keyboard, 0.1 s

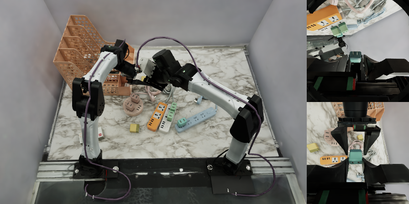R 11 728 533, -51 69 51, 35 -38 86, 41. L -13 748 553, 81 57 -11, 37 -36 86, 57. Camera 948, 0 87 50, 100 0 0

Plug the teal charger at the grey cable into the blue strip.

R> d16 f10 k3 e3 l1 x41 L> a10 r7 w2 i3 e1
